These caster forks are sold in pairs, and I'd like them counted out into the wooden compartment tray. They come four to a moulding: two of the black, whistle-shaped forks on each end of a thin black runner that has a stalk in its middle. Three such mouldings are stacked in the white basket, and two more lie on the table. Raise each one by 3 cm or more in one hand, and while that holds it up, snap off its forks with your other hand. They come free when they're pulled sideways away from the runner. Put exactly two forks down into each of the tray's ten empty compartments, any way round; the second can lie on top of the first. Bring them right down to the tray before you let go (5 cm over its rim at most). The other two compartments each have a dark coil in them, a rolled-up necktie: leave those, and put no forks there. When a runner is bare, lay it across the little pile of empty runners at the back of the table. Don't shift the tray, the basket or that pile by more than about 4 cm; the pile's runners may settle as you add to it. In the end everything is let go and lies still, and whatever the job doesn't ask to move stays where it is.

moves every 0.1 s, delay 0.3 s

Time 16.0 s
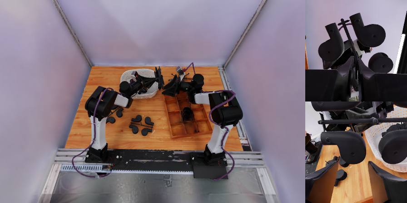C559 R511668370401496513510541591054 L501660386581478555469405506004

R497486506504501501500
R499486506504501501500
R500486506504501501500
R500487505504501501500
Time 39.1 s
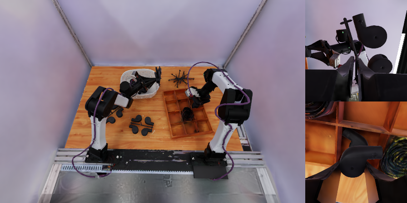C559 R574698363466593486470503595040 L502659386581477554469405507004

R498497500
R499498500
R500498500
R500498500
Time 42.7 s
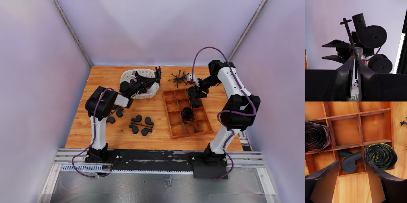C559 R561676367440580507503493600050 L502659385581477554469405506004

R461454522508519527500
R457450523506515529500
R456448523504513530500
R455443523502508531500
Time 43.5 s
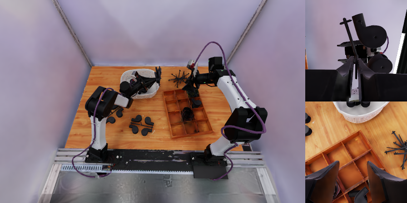C559 R542659374419547534541503591050 L502659385581477554469405506004

R456448518497488529500
R454450518497487529500
R452448517498487529500
R459456512502490522500
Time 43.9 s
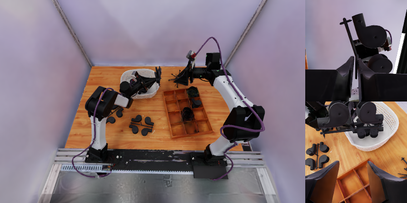C559 R529648377408524530535520591050 L502659385581477554469405506004

R468467507503493516500
R477477504504496511500
R483484504504498508500
R487490505504499506500
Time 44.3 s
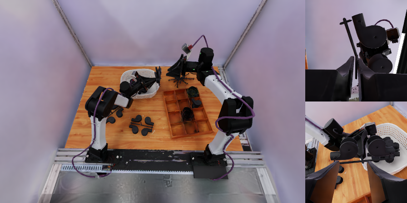C559 R516639382402503520520533592050 L502659385581477554469405506004

R488495506503500504500
R488498506503501504500
R488498506503501503500
R490497507503502503500
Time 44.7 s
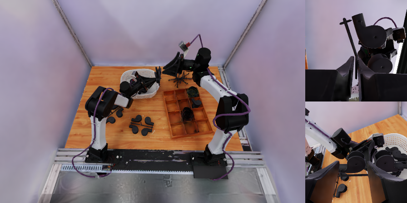C559 R511635381401496515512534593050 L502659385581477554469405506004

R493498508503503503500
R495498509503503502500
R497498510504504502500
R497498510504504502500
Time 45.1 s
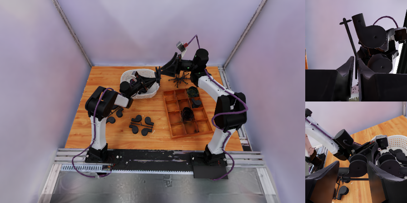C559 R508635381401495512509535593050 L502659385581477554469405506004

R497498509504504502500
R497498509503504502500
R498499508503504501500
R498499507502503501500
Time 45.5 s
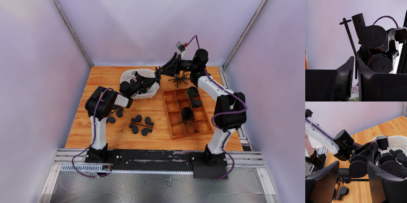C559 R508635381401494512509535593050 L502659385581477554469405506004

R499498504
R500498503
R500498501
hold
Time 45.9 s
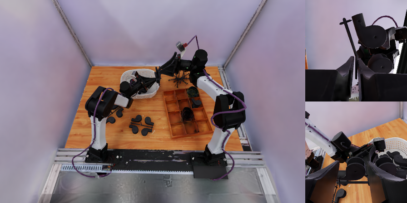C559 R507635382401493515511533594050 L502659385581477554469405506004

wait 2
R498504498
R496509497
R495513496
R495516496
R496518497
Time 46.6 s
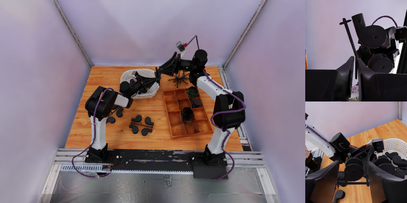C559 R507635383401492515512533594050 L502659385581477554469405506004

R496516498
R497515498
R497515498500500499500
R497514498
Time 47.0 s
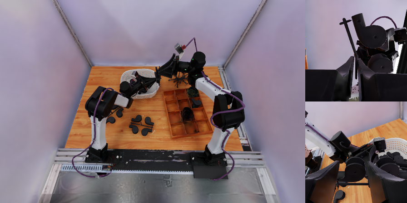C559 R505637382401492515511533594050 L502659385581477554469405506004

R499511499
R499510499
R500508500
R500508500
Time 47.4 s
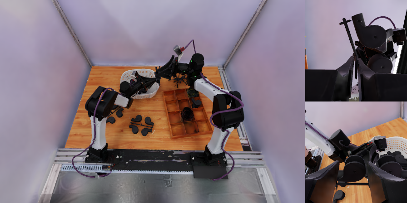C559 R504639381401492514511533594050 L502659385581477554469405506004

R500508499
R500508499
R500507499
R500504499
hold
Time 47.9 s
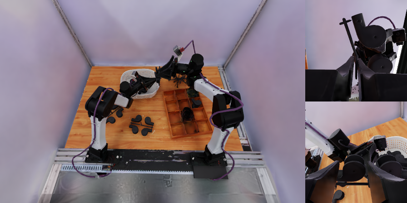C559 R504640381401492515511533594050 L502659385581477554469405506004

hold
hold
hold
R501500500500500500460
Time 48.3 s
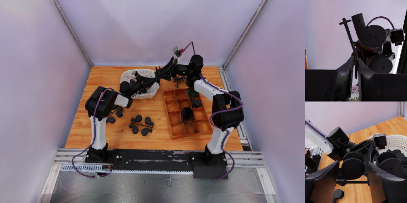C559 R504642381401493515512533594050 L502659385581477554469405506004

R501500500500500500460
R500499500500500500460
R500499500500500500460
R500500500500500500460
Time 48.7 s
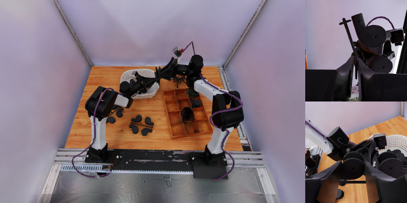C559 R504642381401493515512532594040 L502659385581477554469405506004

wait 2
R498489500
R496479499
R492465499
R489452498
R491454497
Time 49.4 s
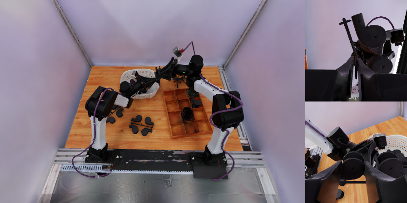C559 R504642381401493515512533594040 L502659386581477554469405506004

R494460496 L503506500
R497466494504500502490 L504511501498501504497
R497467494505499502490 L505511501498501504497
R497466493506499502490 L504511500498501504497
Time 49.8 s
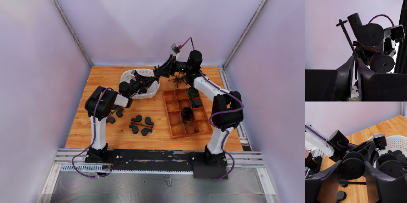C559 R502638382401496515513536593040 L500656386580473554465406504004

R497466493506499503490 L504510501498501504497
R497467493507499503490 L503511501498500504497
R497469492507499503490 L503512500497500504497
R498472492506499503490 L503514500497500504497
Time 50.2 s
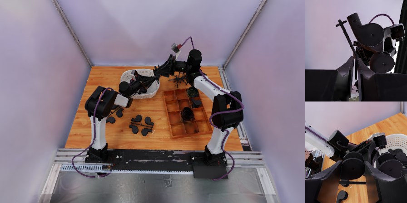C559 R502638383401497516514538592040 L500656386580473554465406504004

R499476492505499502490 L502516501496500505497
R499480492504499502490 L503520501496501505497
R500483493503499502490 L503521501495501505497
R500486494502499502490 L504523501495501505497
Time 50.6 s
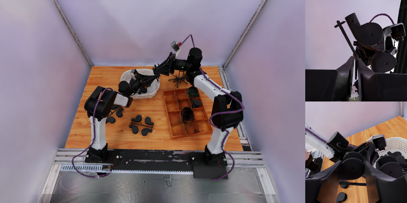C559 R502635383401496516513536593040 L500654386579471554465407502004

R501490495 L504527502493501506497
R501493496 L504530503492501507497
R502495498 L504532503491501507497
R502496498 L504532503491501507497
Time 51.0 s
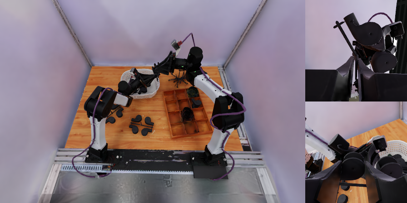C559 R501632382402494516514535593040 L500651385579467552463407498004

R502497498 L505533503490501507497
R502498499 L505534503490500507497
R502501499 L504533504490500507497
R501525509496501497490 L500516501495499502497
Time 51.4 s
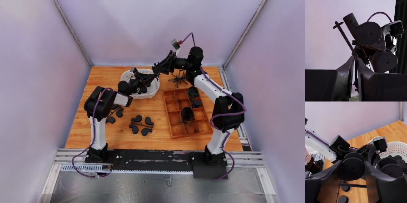C559 R501631382402493516513534593040 L500650385579467551463407497004

R499553521487502494490 L498501499
R498562526483503493490 L498491498503499497497
R498560524483503494490 L498489498503500497497
R498549518486502495490 L498489498503500497497
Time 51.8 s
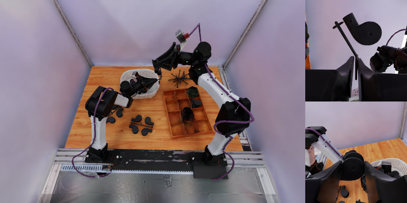C559 R502614375402486510508519598040 L502662386582481554472404509004

R499530511491502497490 L498490498503500497497
R500510506497502498490 L499491498503500497497
R501497502 L499493499
R501493501 L499496500
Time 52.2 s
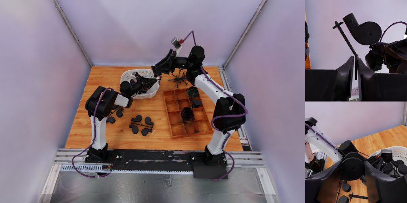C559 R500629379401492512509531594040 L502661386582480554471404508004

R501491500 L499499501
R501491499
R501491499
R501491499
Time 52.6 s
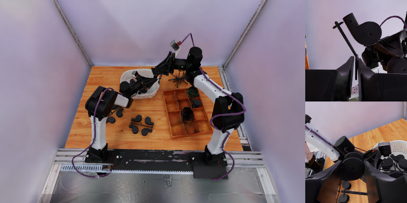C559 R500632381401495514511534593040 L502659385582477553469405505004

R515486499
R529482499
R532481498
R538485491503500498490
R538491483503500495490
